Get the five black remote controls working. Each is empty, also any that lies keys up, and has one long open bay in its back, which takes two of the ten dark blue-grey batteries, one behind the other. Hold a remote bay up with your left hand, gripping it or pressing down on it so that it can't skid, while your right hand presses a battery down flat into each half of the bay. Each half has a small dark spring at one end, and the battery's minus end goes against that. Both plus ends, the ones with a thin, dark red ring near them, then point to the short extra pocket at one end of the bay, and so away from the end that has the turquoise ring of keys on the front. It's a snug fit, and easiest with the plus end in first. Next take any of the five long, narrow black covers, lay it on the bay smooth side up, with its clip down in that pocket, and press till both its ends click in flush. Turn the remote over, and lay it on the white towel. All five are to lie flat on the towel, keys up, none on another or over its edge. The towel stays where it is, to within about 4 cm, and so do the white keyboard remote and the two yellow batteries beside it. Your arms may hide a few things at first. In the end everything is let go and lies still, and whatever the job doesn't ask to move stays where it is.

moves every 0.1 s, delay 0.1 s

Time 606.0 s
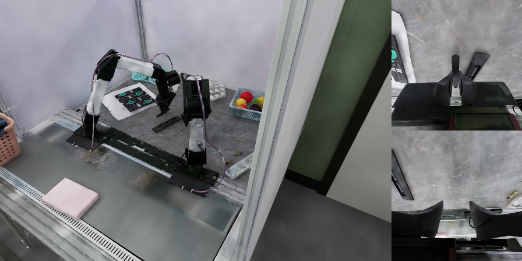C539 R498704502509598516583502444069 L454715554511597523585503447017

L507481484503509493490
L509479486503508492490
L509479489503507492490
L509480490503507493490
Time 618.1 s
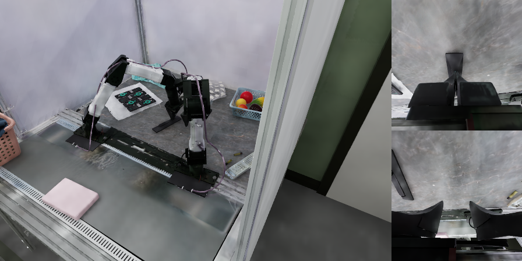C539 R498704502509598516583502444069 L467719543515597516569501427000

L482555494497500512500
L482555494497500512500
L482556494497500512500
L482555494497500512500
L482555494497500512500
L482555494497500512500
L482555494497500512500
L482555494497500512500
L482555494497500512500
L500500500500500500500
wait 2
L500503500
L500503500
L499492498501500497500
L499480497501500494500
L494482493501500495500
L490484489501500495500
L487485486501499496500
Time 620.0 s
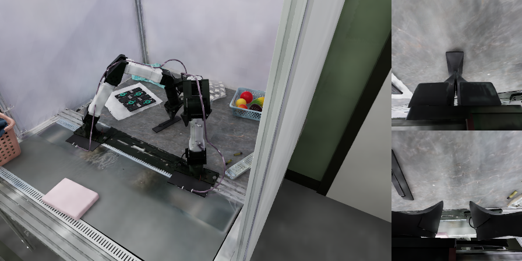C539 R498704502509598516583502444069 L466719543516597516569501427000

L488487485501499496500
L489488483500499496500
L490489482500500495500
L489491482500500496500
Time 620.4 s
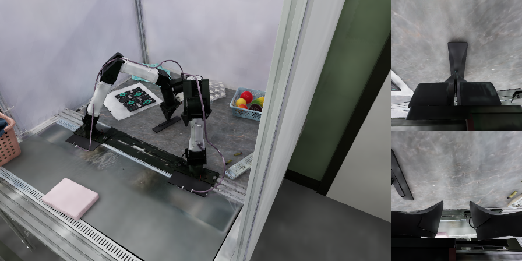C539 R498704502509598516583502444069 L461719540515598516569501428000

L489491483500500496500
L491492484500500497500
L494493487500500497500
L494493488
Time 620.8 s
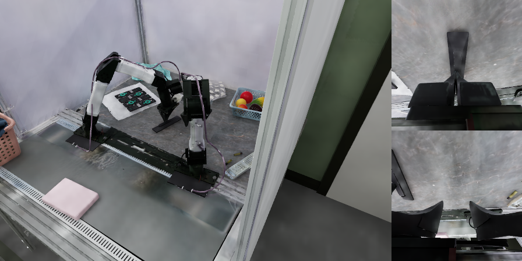C539 R498704502509598516583502444069 L458718537516597516569500428000

L494494488
L492494487
L490495486
L491495487
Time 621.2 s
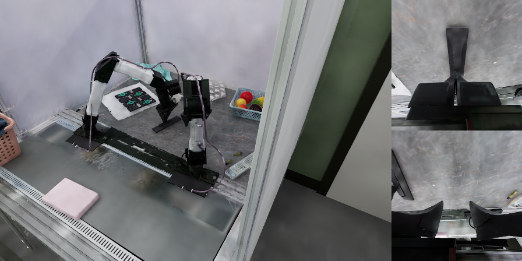C539 R498704502509598516583502444069 L457718536518597516569499428000

L493495489
L494495491
L495495492
L495495492
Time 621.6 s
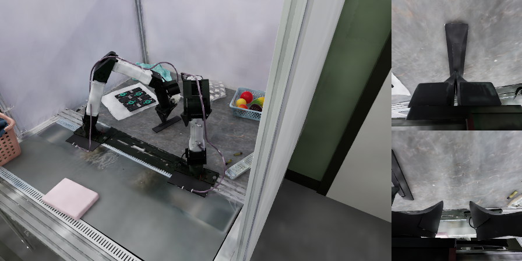C539 R498704502509598516583502444069 L456718535518597516569499428000

L495495492
L495495492
L498496495
L500496499
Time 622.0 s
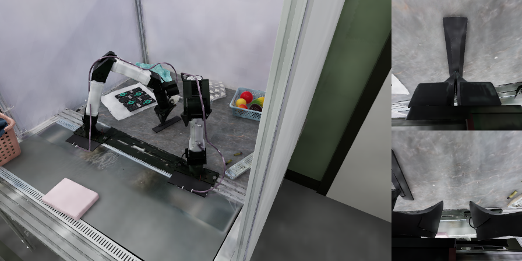C539 R498704502509598516583502444069 L455718533518597515569499428000

L501497502
L501497502
L501497502
L501497502
L501497502
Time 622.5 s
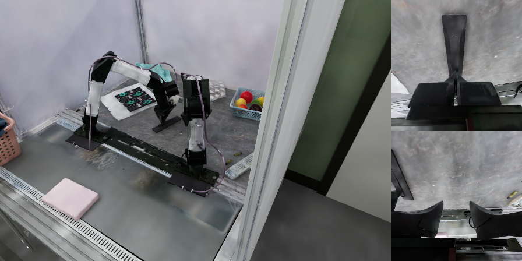C539 R498704502509598516583502444069 L454718532518597515569498428000

L501498502
L501499502
L501499502
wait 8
L500504500500500501500
L499508500499500503500
L498513499499500504500
L497517499499500505500
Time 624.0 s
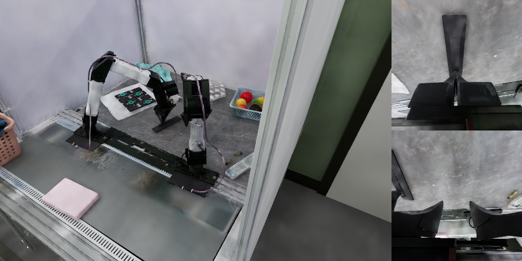C539 R498704502509598516583502444069 L454717532518597515569498428000

L496521499499500506500
L495525499498500508500
L493532498498500510500
L491536498498500511500
